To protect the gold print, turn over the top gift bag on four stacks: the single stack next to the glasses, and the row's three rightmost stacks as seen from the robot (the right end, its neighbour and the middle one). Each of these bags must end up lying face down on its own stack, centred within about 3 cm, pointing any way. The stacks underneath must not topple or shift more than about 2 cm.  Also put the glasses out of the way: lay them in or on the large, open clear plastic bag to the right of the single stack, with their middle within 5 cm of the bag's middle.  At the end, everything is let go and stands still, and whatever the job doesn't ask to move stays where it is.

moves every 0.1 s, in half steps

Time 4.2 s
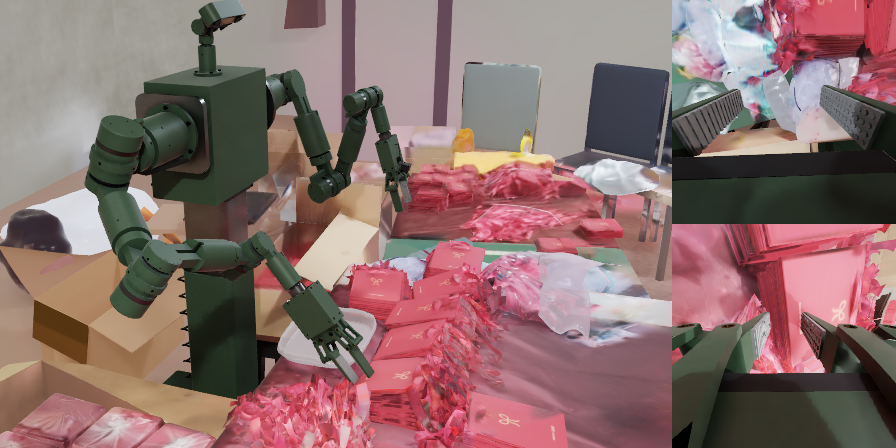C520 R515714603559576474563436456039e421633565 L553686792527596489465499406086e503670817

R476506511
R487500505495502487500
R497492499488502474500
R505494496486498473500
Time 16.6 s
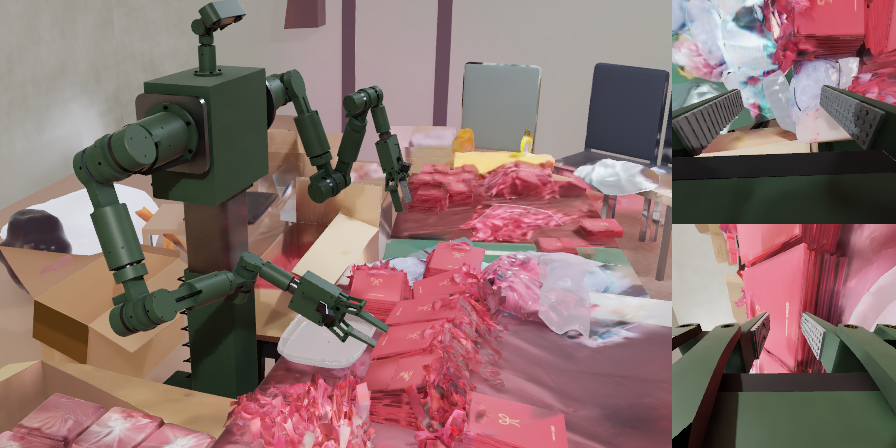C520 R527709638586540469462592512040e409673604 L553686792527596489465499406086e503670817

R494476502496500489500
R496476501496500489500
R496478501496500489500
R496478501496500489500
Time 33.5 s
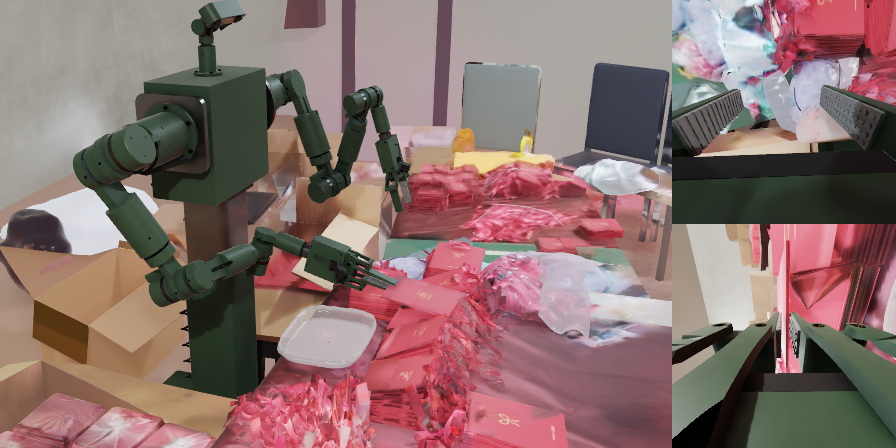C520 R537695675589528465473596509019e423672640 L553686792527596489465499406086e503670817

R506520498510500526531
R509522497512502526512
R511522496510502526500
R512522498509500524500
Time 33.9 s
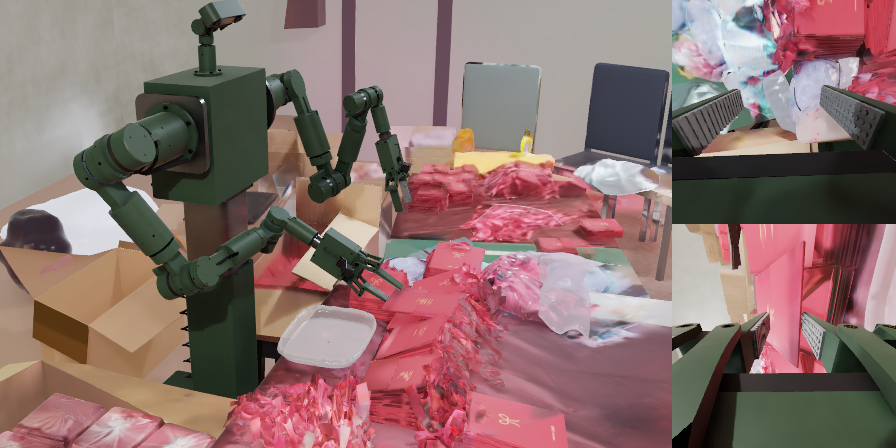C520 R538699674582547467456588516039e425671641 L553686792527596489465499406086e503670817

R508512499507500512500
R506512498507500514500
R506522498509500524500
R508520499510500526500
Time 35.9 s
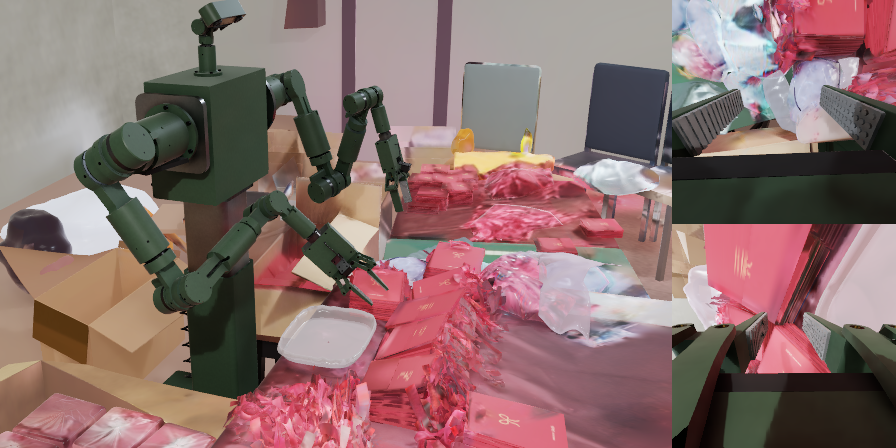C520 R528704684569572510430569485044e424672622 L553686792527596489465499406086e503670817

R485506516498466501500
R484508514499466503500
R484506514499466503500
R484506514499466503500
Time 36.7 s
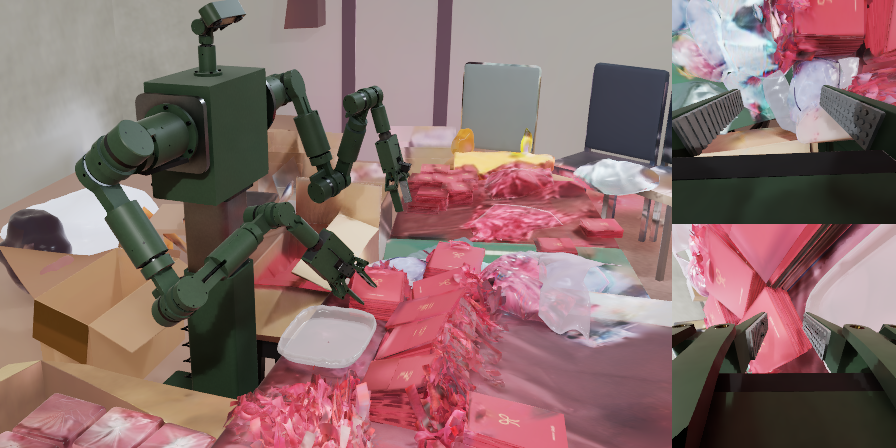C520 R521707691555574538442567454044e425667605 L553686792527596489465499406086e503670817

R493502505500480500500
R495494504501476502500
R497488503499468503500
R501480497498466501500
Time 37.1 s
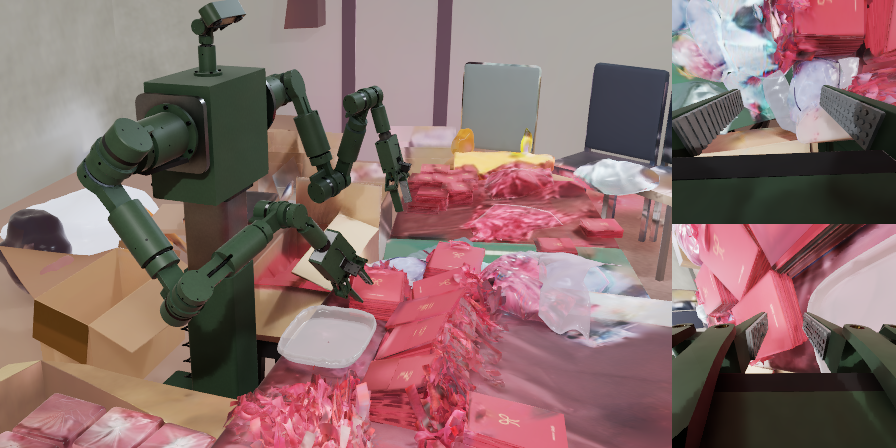C520 R519705693543575550454566441044e430660598 L553686792527596489465499406086e503670817

R501478497498466501500
R501478497498466501500e536462487
R502476499498466501500
R503476501499466503500
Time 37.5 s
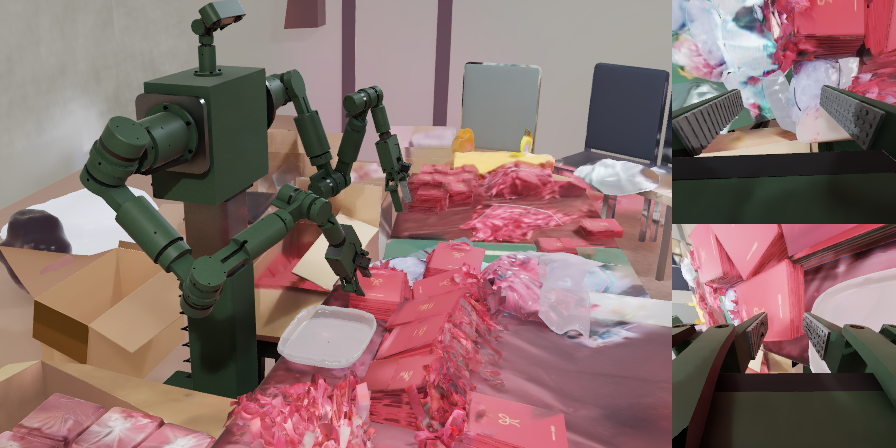C520 R519701692527576559471565429044e438652595 L553686792527596489465499406086e503670817

R502478499499466503500
R502486499500482500500
R503494501e501504508
Re498508507
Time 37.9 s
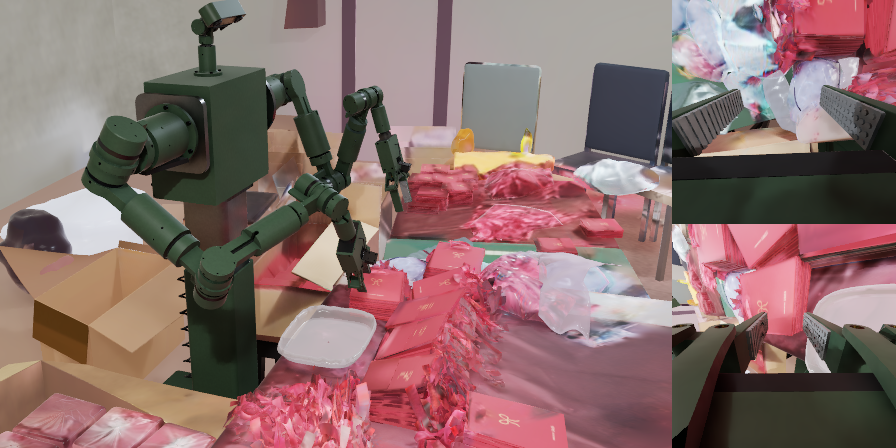C520 R519698692520577561479564426044e443648596 L553686792527596489465499406086e503670817

hold
hold
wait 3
R503510503
R507520508
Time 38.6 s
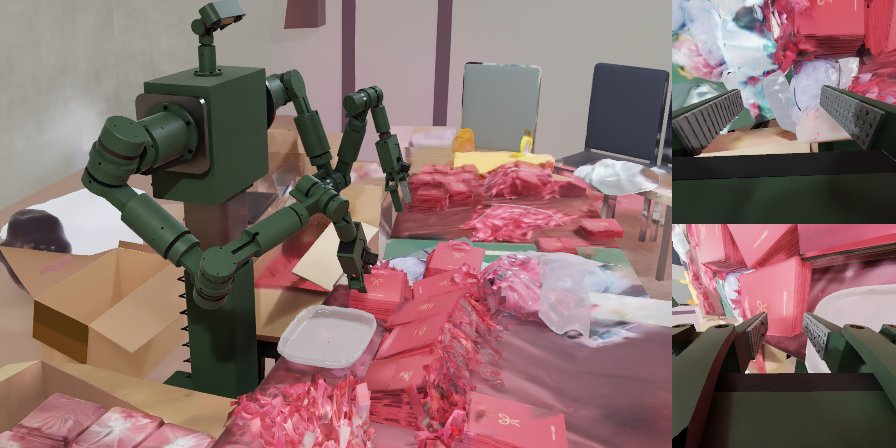C520 R520699693520576561479565426044e443648596 L553686792527596489465499406086e503670817

R508522510
R508520510
R508520510e498516524
R508520510e498518524
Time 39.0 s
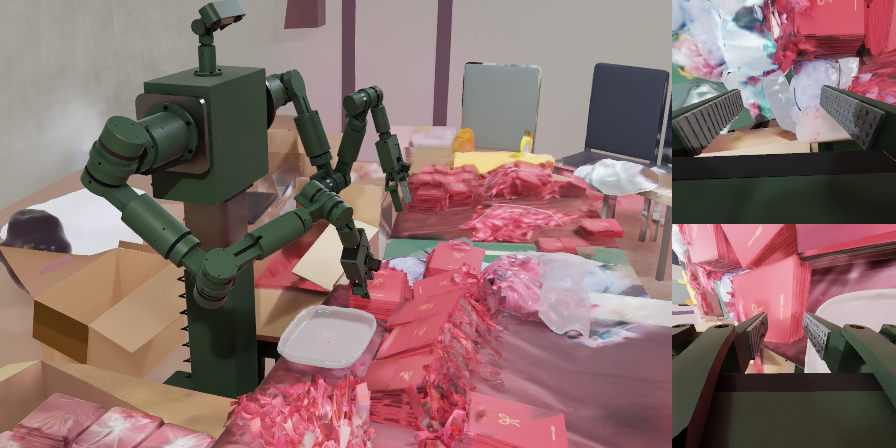C520 R522704695520577561479564426044e443651601 L553686792527596489465499406086e503670817

R507520512
R506522511
R505520509
R507520508
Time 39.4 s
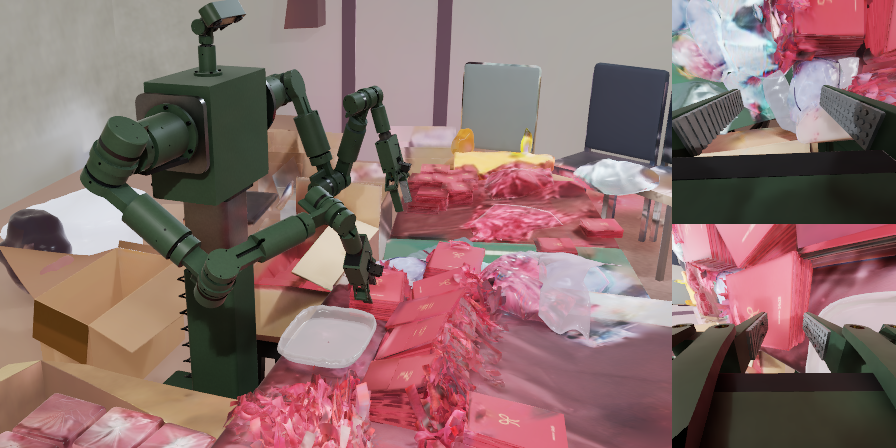C520 R524709697520576561479564426044e443652604 L553686792527596489465499406086e503670817

R508522510
R506520511
R508520510
R508522510
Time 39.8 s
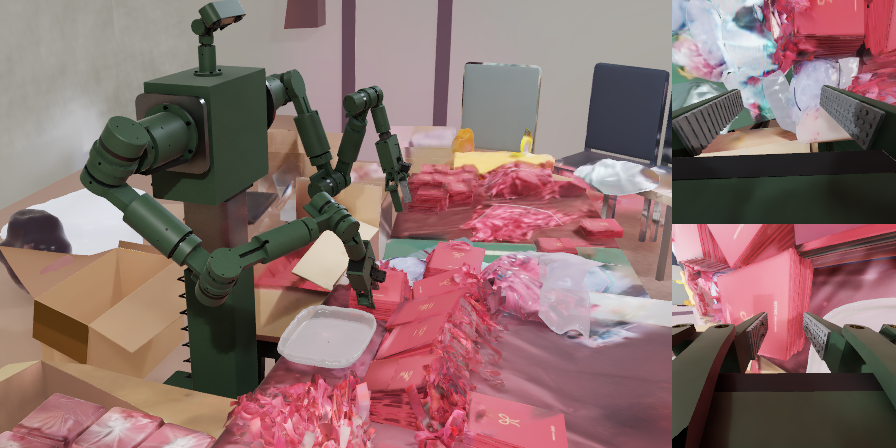C520 R525714699520576561479564426044e444653607 L553686792527596489465499406086e503670817

R503522508e496512518
R501522504e494514517
R492514501
R483506495
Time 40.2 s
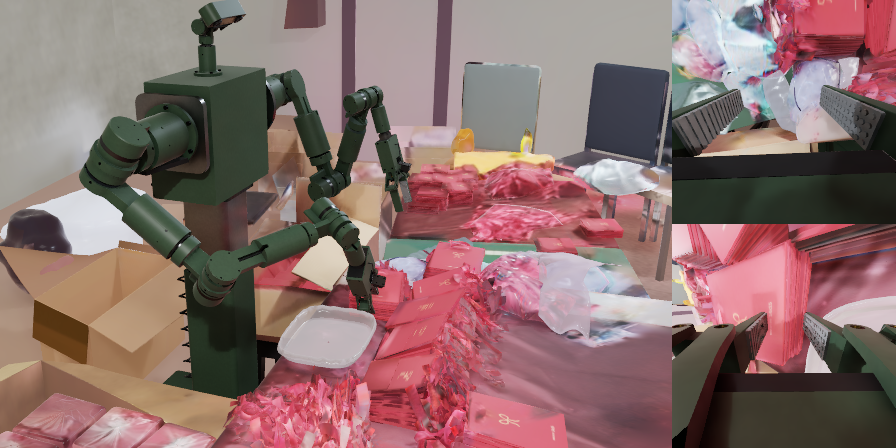C520 R525717699520576562480565426045e442655608 L553686792527596489465499406086e503670817

R485504488
R488506485
R491506482
R493506481
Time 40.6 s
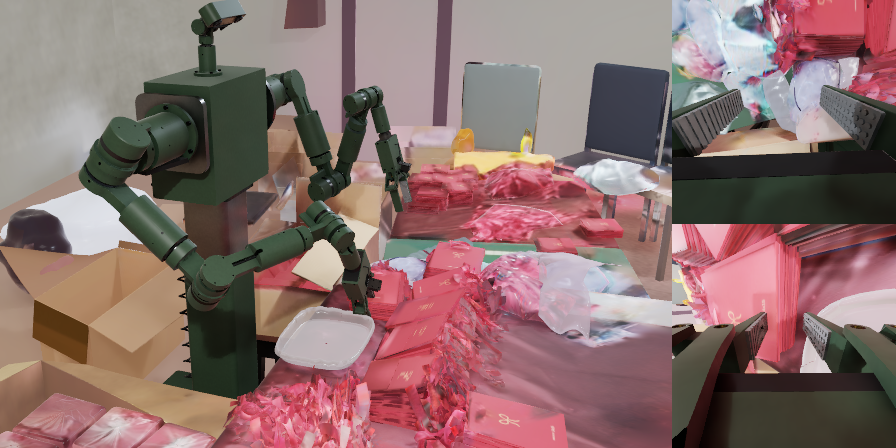C520 R522718696520576562479565426045e440657606 L553686792527596489465499406086e503670817

R497498491509500497500
R498492501519500495500
R502492510521500494500
R505490519523500494500
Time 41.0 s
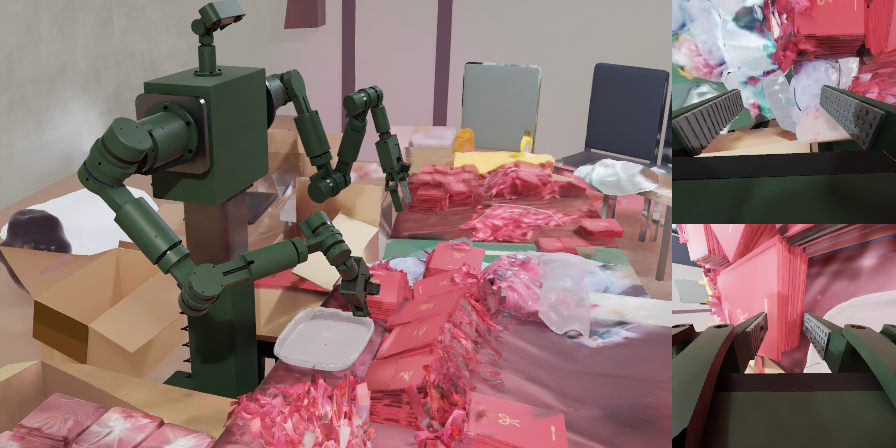C520 R522717697522568570483574435045e435660603 L553686792527596489465499406086e503670817

R502494512514500497500
R503496514512500498500
R507492525519500495500
R503486514516500496500
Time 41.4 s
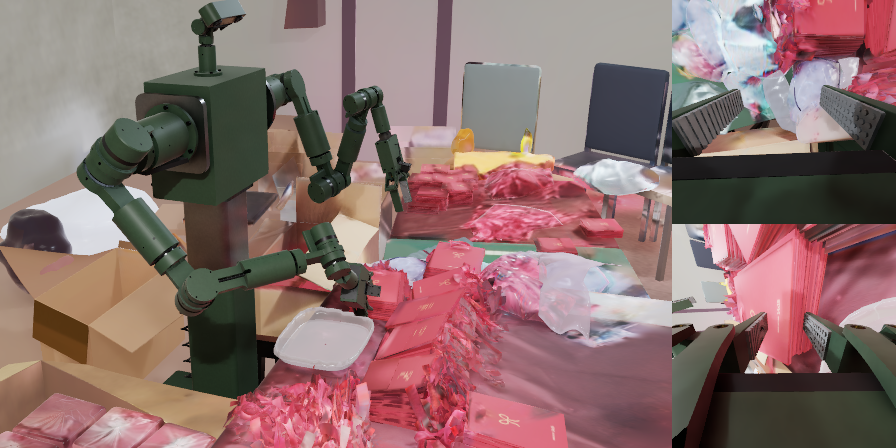C520 R524714701525556579486583446045e432663605 L553686792527596489465499406086e503670817

R498478501512500498500
R499474498509500497500
R499476498509500497500
R500476500510500498500
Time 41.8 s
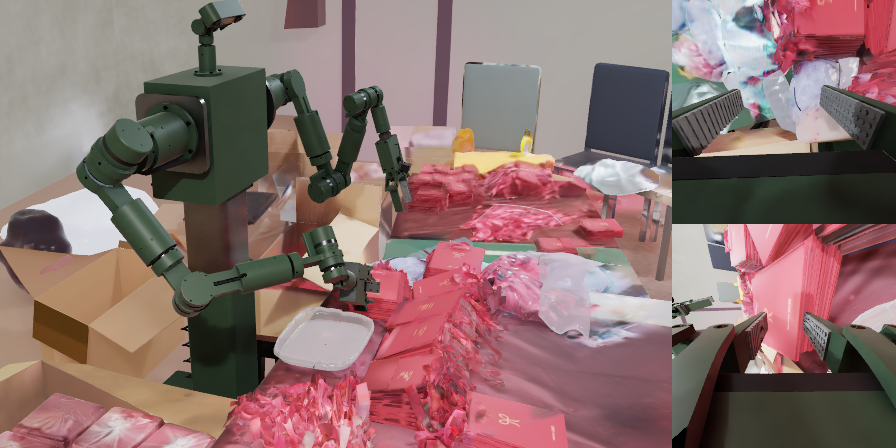C520 R523709701526549583488587452045e430664604 L553686792527596489465499406086e503670817

R501476502510500498500
R499474498509500497460
R498474494508500497460
R499484496504500499467
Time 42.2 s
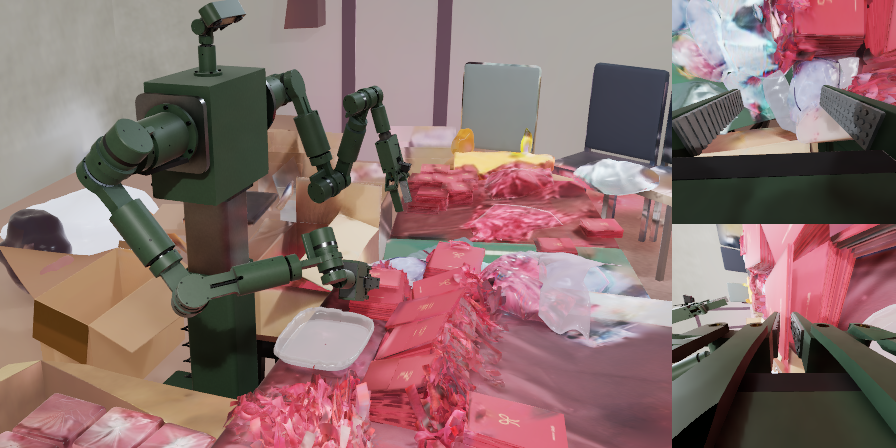C520 R523703701526543586490590458008e429665604 L553686792527596489465499406086e503670817

R500484500504500500487
R499476503506500500500
R502476506
R503478508
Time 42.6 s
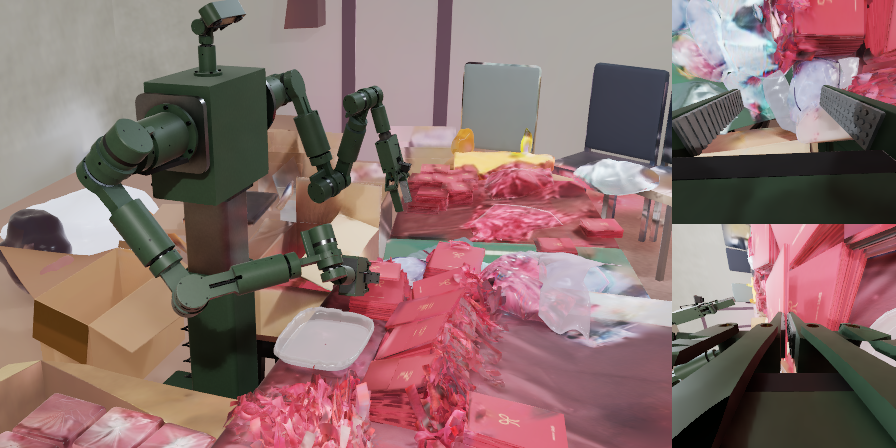C520 R523699701526540588490591461003e429664603 L553686792527596489465499406086e503670817

R502476506500504506497
R501476502502506512497
R500476500508510521497
R500476500508514529497
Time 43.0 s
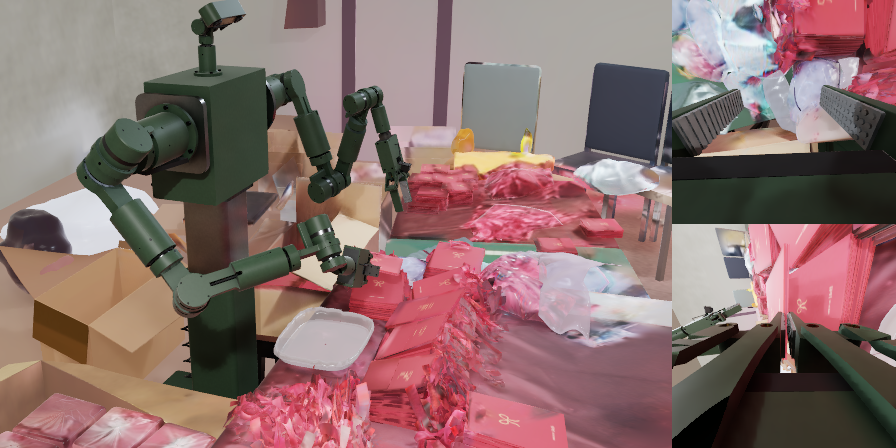C520 R523694702527541587478591465003e429663602 L553686792527596489465499406086e503670817

R499478498509514531497
R500478500509514531497
R500476500509514531497
R500476500509514531497
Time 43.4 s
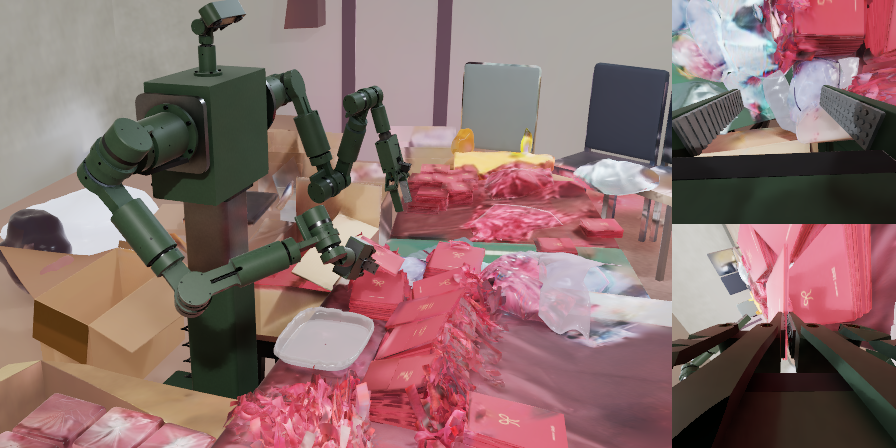C520 R523688702526541587450583476003e430662600 L553686792527596489465499406086e503670817

R502476499509516531497
R502476499509516531497
R500478500509514531497
R500478500509514531497
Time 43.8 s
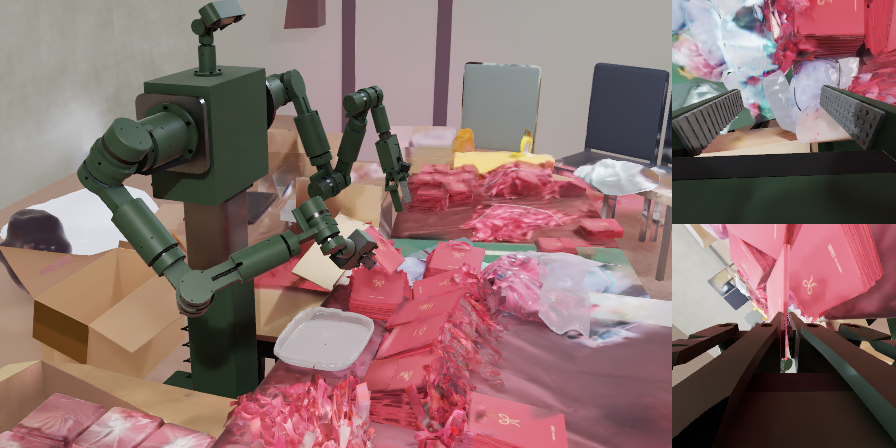C520 R523684702527541587431571488003e431661599 L553686792527596489465499406086e503670817

R500476500508510521497
R499476498503504509497
R499488498
hold
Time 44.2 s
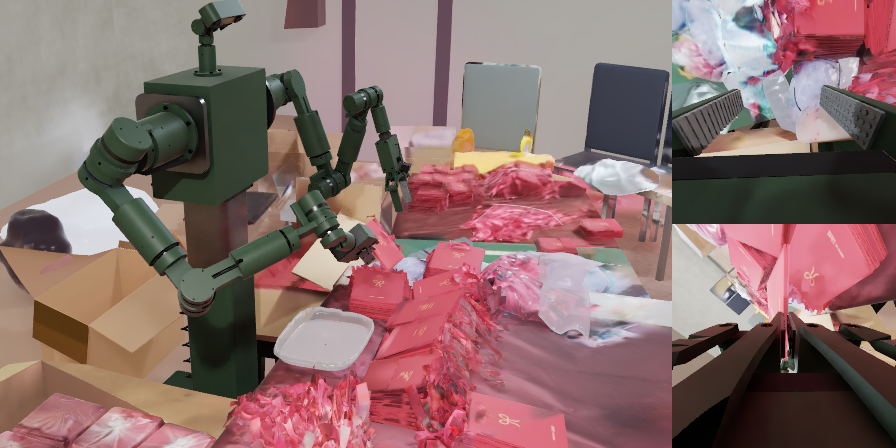C520 R523680702527541587423564494003e432660598 L553686792527596489465499406086e503670817

hold
hold
R500500500512518538497
R500500500523534575497
R500500500525536578497
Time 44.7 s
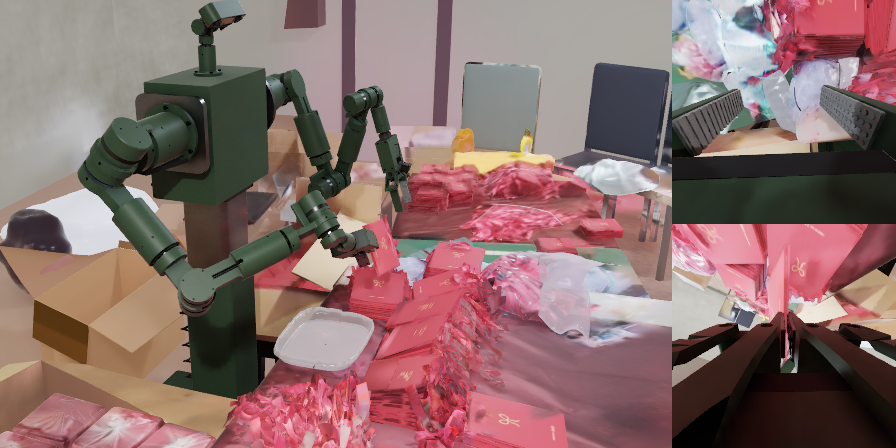C520 R523680702526541587406530515003e432660598 L553686792527596489465499406086e503670817

R501498502525536578497
R501500502524536576497
R500500500522536577497
R500500500523536579497
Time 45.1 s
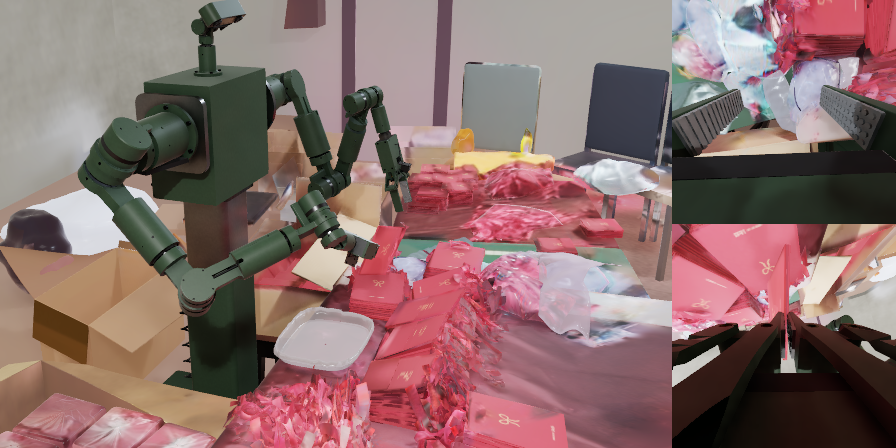C520 R523679702526541587416465542003e432659598 L553686792527596489465499406086e503670817

R502500499525538578497
R502512499516524556497
R502524499509508535497
R504524499508508533497
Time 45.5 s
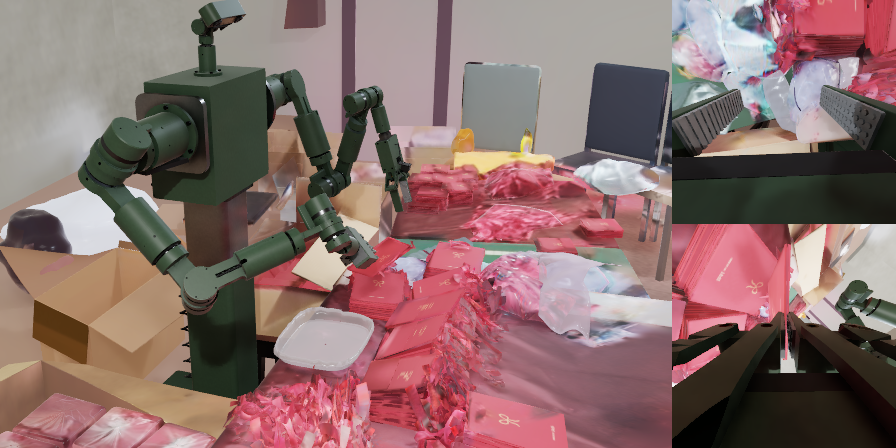C520 R524683702524541588446431547003e434659599 L553686792527596489465499406086e503670817

R504524499506508534497
R503526501506508534497
R504524500508508533498
R504526499508506533498
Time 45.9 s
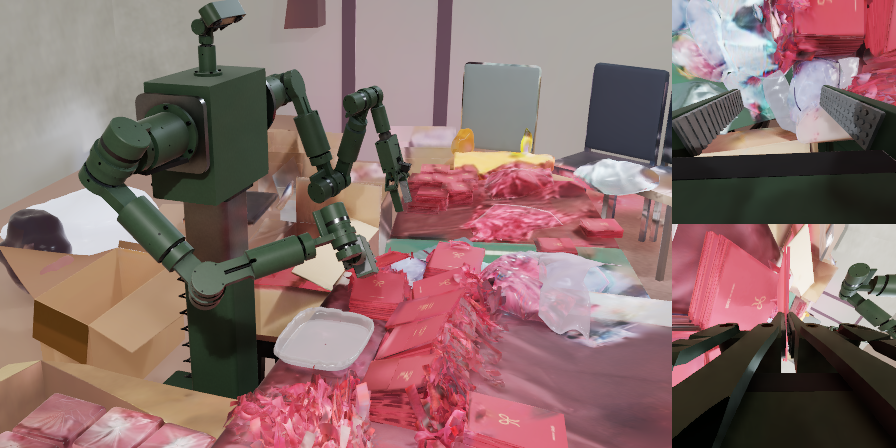C520 R524689701518542589469416545002e437657602 L553686792527596489465499406086e503670817

R504524500508508533498
R504524500508508533498
R504524500508508533498
R504524500505506524498
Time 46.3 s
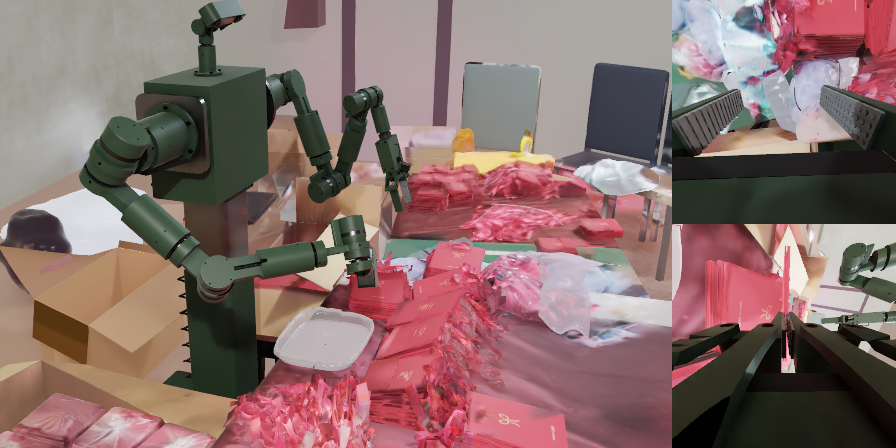C520 R525694701513540591494409541002e441655606 L553686792527596489465499406086e503670817

R504526499503504514498
R502524499490502508540
R503522501476500505540
R503522503475502503536
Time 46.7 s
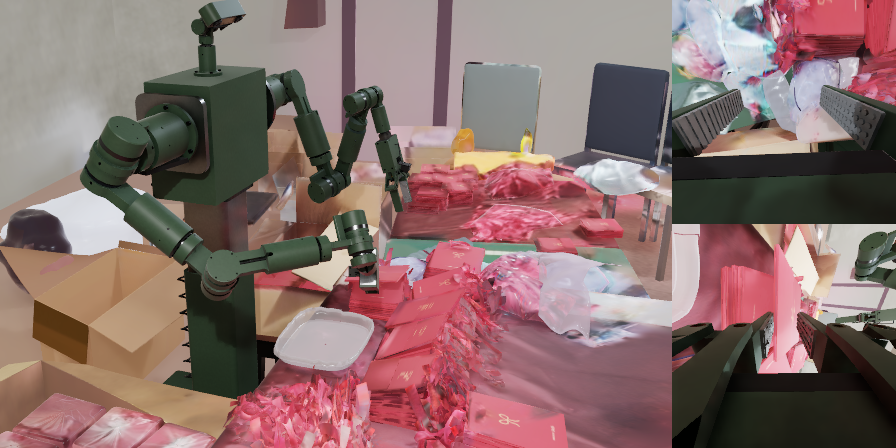C520 R526700701512551585501414551035e444653607 L553686792527596489465499406086e503670817

R503524508475502501517
R502526510477500502505
R500524513479500501500
R502518512484500502500e510498522
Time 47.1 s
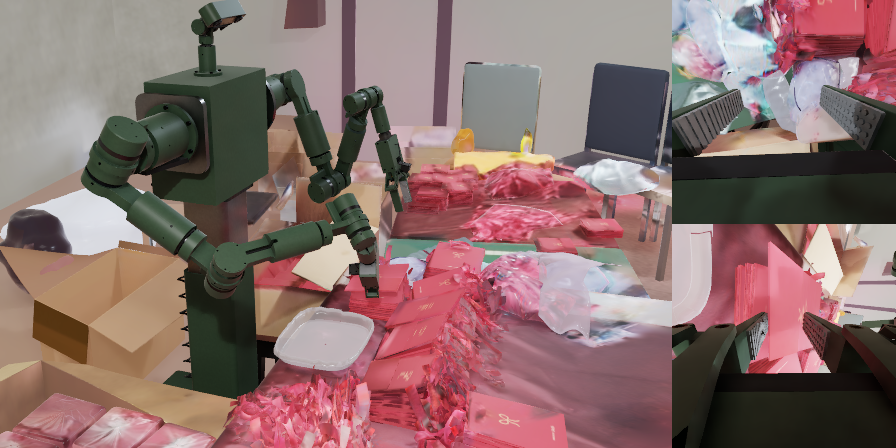C520 R526705703512565575503424565044e447650608 L553686792527596489465499406086e503670817

R502518510482500502500e512496527
R502522510477502502500
R500518496487500500500
R498510484
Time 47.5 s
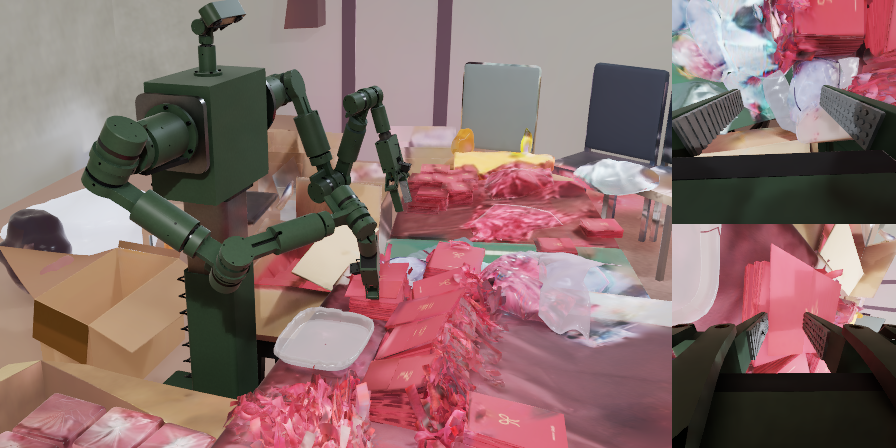C520 R527709703511573568504432573044e449649612 L553686792527596489465499406086e503670817

R500506487
R500502487
R498498482
R498498484
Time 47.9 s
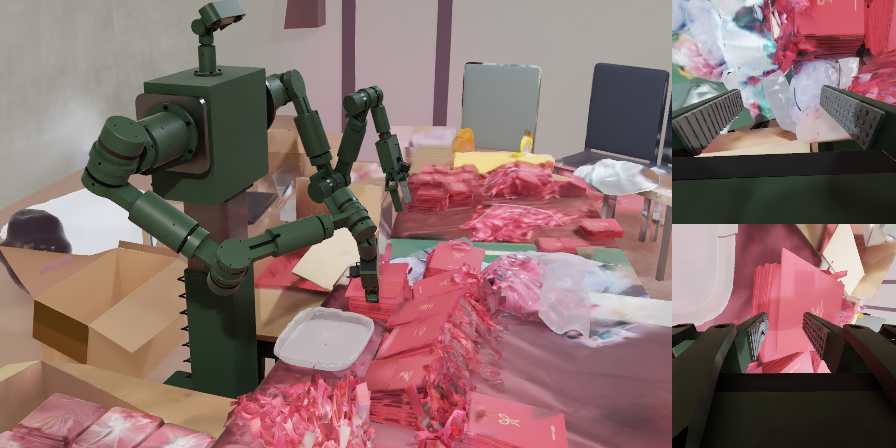C520 R526710700511573568504432573044e449649610 L553686792527596489465499406086e503670817

R498490488e494510500
R498480488e494508500
R499476492
R499476492
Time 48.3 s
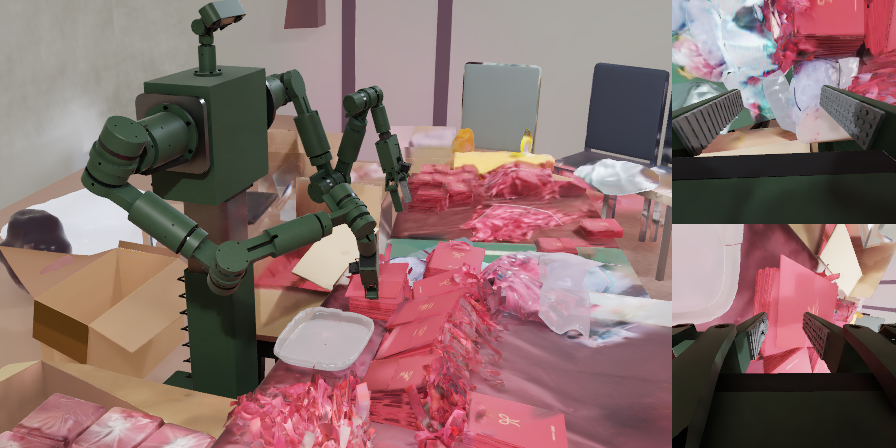C520 R526705697511573568504432573044e448650609 L553686792527596489465499406086e503670817

R499476492
R500476494
R500486496
R501496497
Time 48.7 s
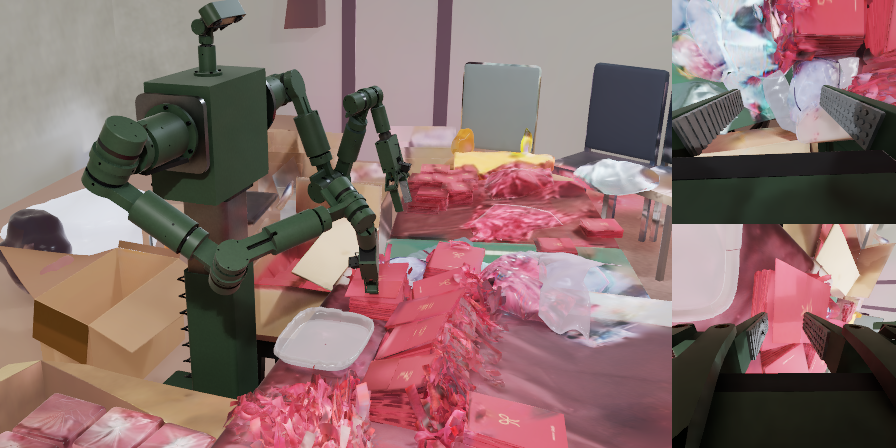C520 R526702696511573568504432573044e448649607 L553686792527596489465499406086e503670817

hold
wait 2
R503492484500504500500e494502489
R506470436503514503500e482504462
R511442374505526507500e464504430
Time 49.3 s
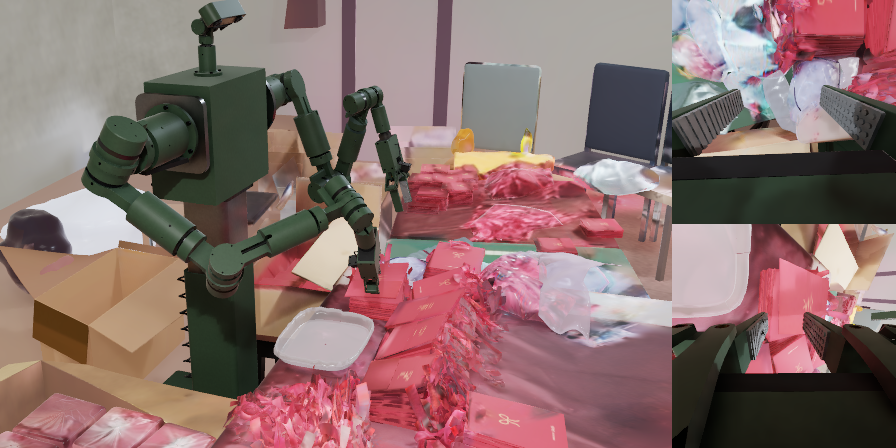C520 R527696686515572568511431571044e444649601 L553686792527596489465499406086e503670817

R509418322505534507500e447502409
R498402287503540503500e428498398
R483396268499546498500e415496397
R462398271496546495500e409490408
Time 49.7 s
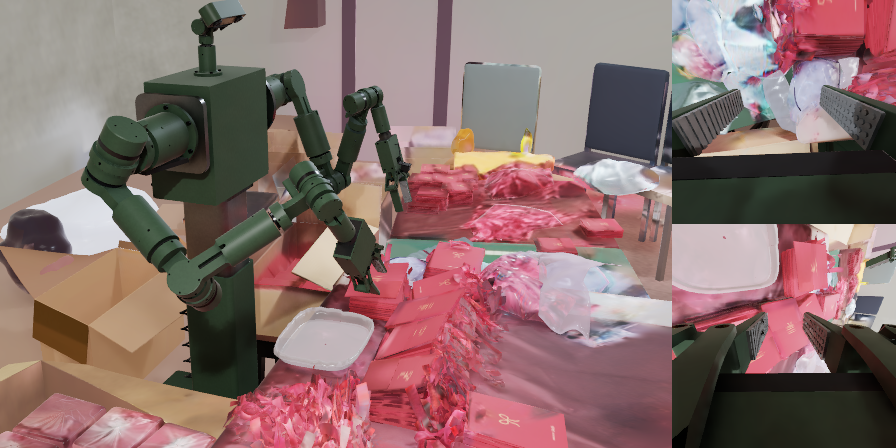C520 R524675638535572561534430563044e430648581 L553686792527596489465499406086e503670817

R451410298494542496500e417486426
R453428345492534496500e436486447
R469456409495520498500e461490470
R488484468499506498500e485496488
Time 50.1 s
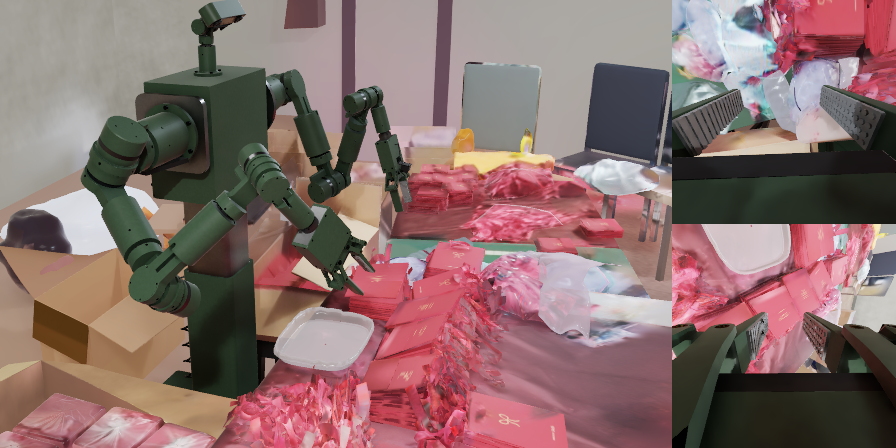C520 R516662611548573549545432558044e417646570 L553686792527596489465499406086e502670817

R499498496
hold
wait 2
L493514481503508503500e496502495
L472552436509526514500e487508483
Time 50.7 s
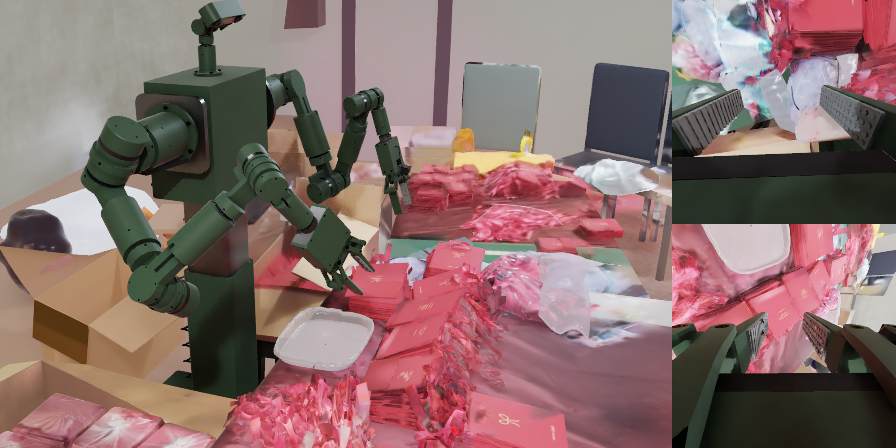C520 R516662610548573549545431557044e417646570 L552689788524597490459500409086e502670815

L444592395515544524500e476514470
L419608383519550527500e472514465
L411598398515546524500e473512467
L437564438510530516500e481508477
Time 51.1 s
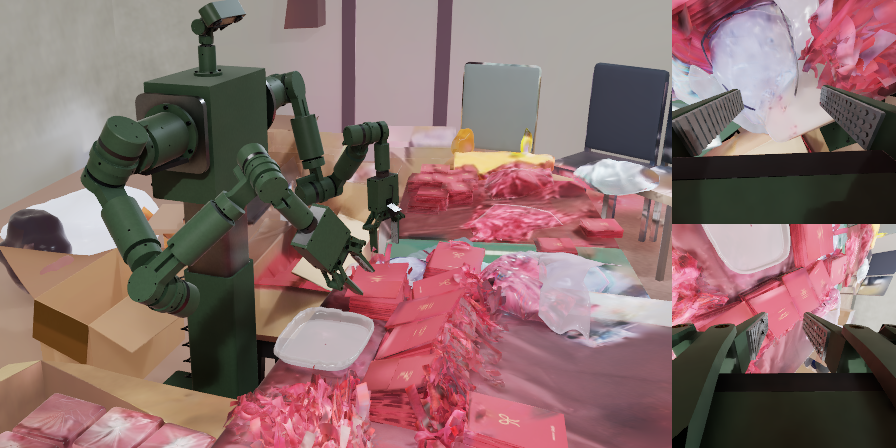C520 R516662610548573549545431557044e417646570 L537708766505600496432500426086e497673809

L475524479504510505500e493502492
L497502497
hold
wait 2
L497510497500504500460
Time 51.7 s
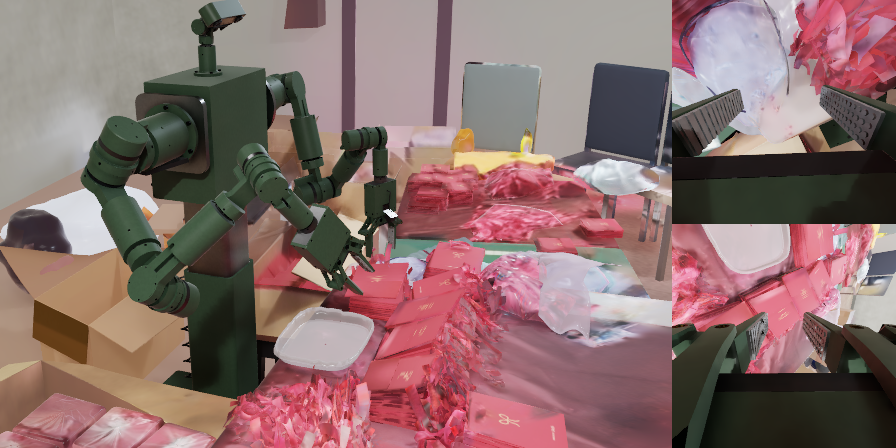C520 R516662610548573549545431557044e417646570 L534712763503600497429500430081e496673809

L495518493500506500460
L493522494501506502460
L493522494500506500463
L493520494500506500482
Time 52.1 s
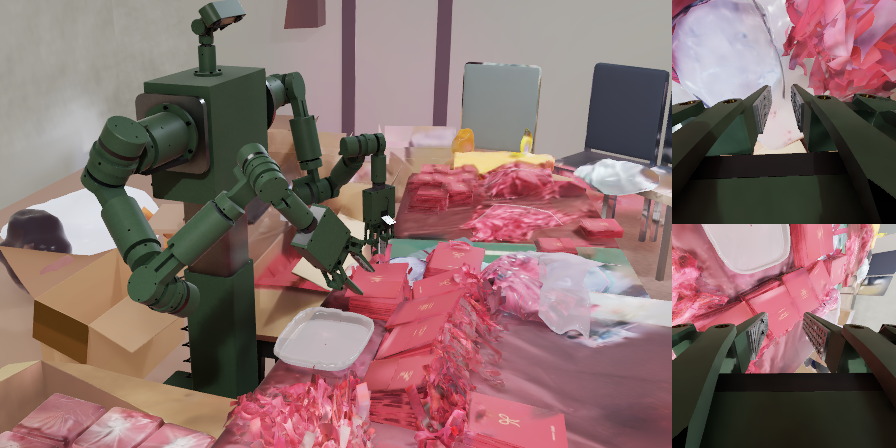C520 R516662610548573549545431557044e417646570 L533716762503600497426500433024e494674810

L493522494503506501495
L495522493502506499500
L495520493500506500500
L497522497
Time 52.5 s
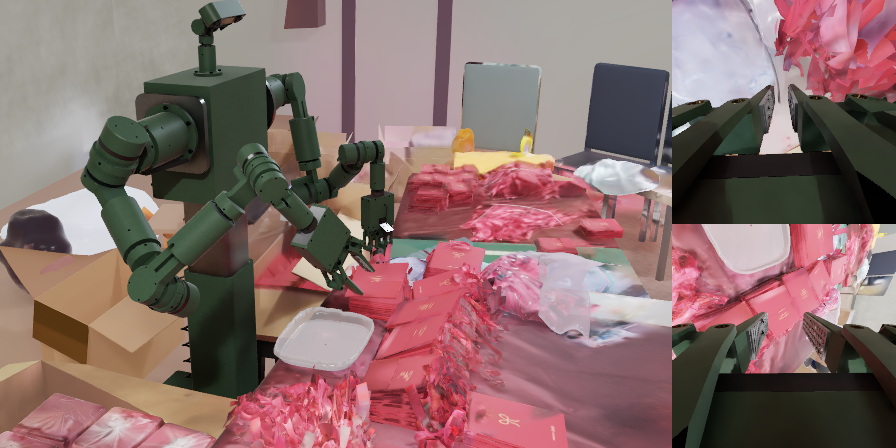C520 R516662610548573549545431557044e417646570 L532721760502600498423500436017e493675812

L498524501
L498524501
L500522500
L501516502
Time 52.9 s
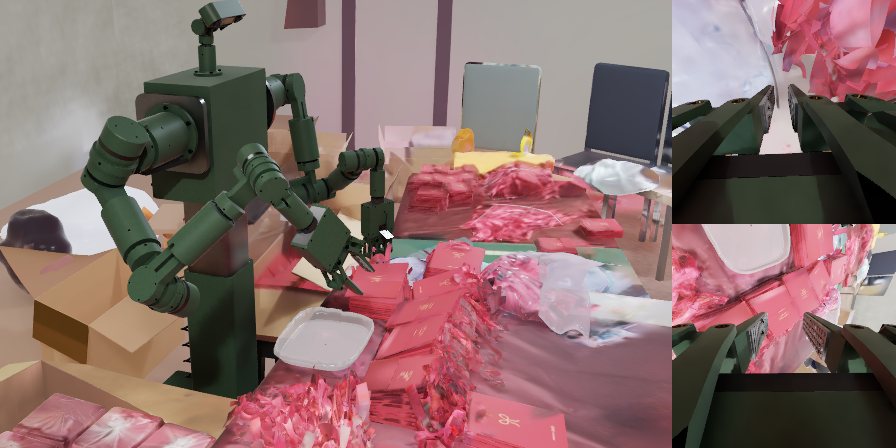C520 R516662610548573549545431557044e417646570 L532725760502600497423500436017e492676813

L501512502
L501508502500500500496
L501506504
L501504504500500500492
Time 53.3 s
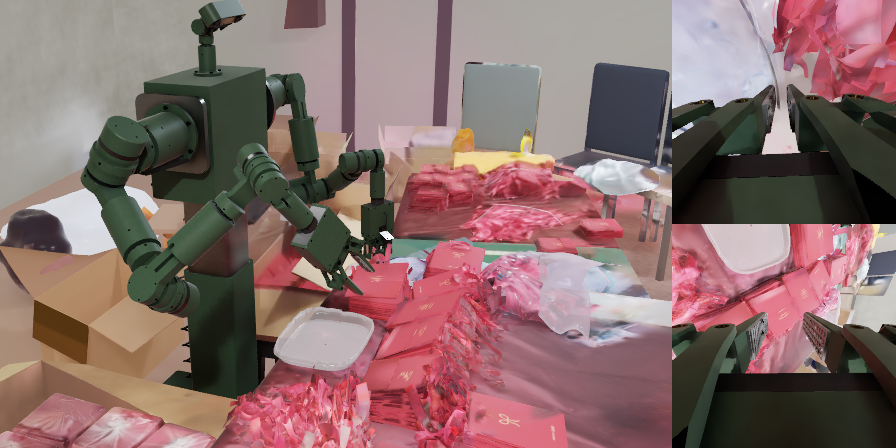C520 R516662610548573549545431557044e417646570 L532727760502600497423500436012e491676814

L503502503500500500495
L501498502500502500489
L501496502500500500493
L500496500
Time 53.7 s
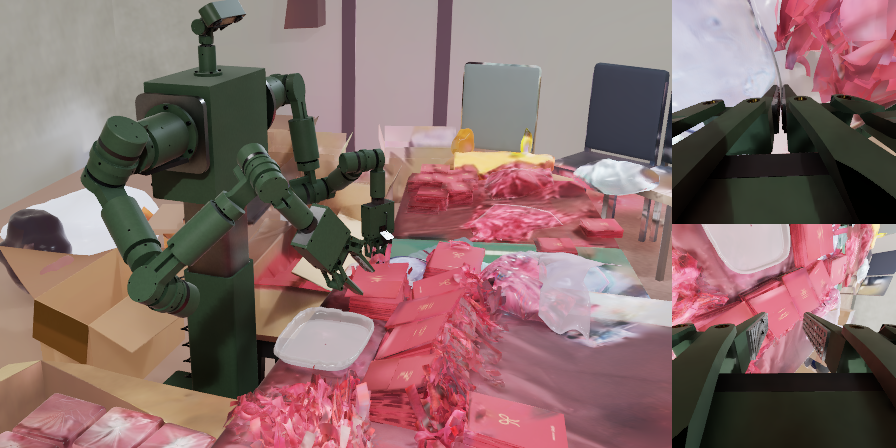C520 R516662610548573549545431557044e417646570 L532726761502600497423500436002e491676815

L499496498
L500486500492500495500
L502476499485500488498
L498476501487500488498
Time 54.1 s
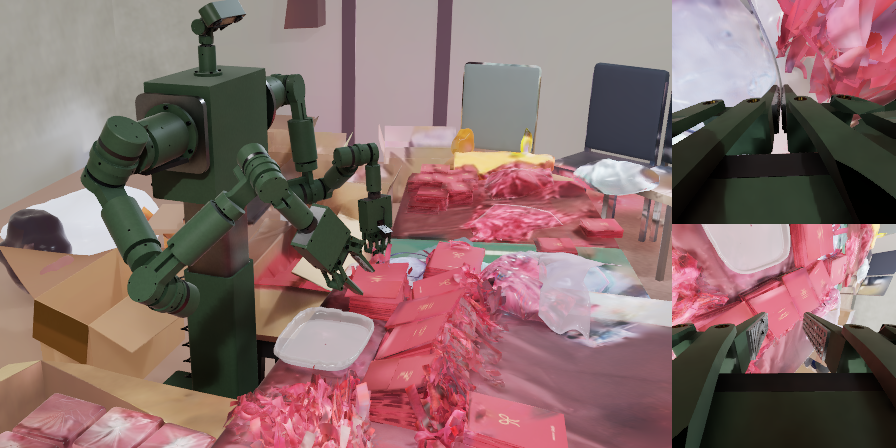C520 R516662610548573549545432557044e417646570 L533722760508599490423500436002e489677818

L498476501488500490498
L498476501491500493498
L496476501493500494498
L498476501492500495498
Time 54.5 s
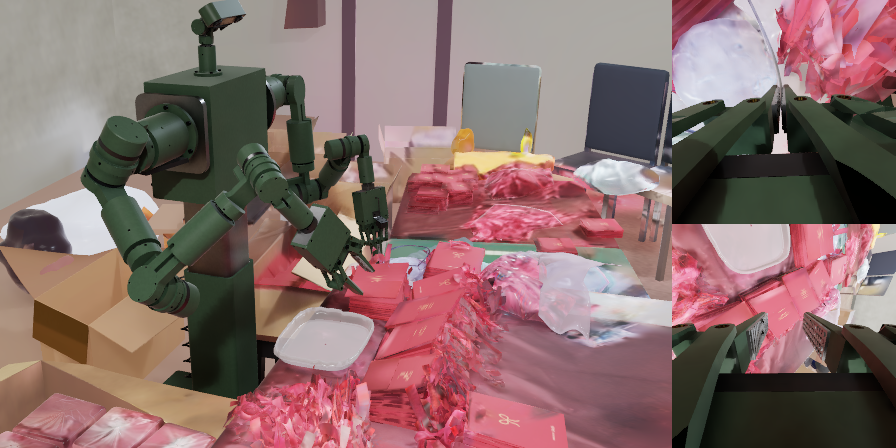C520 R516662610548573549545432557044e417646570 L532717760514597483423500436002e486679821

L498476501493500494498
L496474501
L498474501497500499498
L499474498
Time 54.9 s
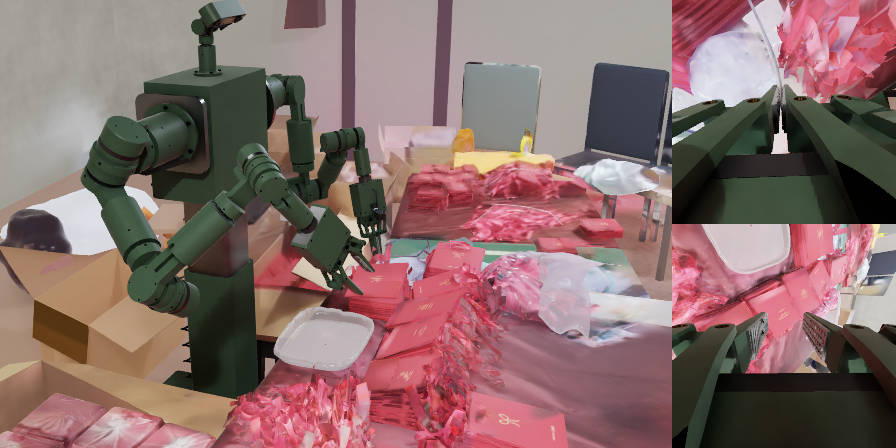C520 R516662610548573549545432557044e417646570 L532711761516597480423500436002e486678821

L497474499
L499474498
L500474500
L500474500497500499498
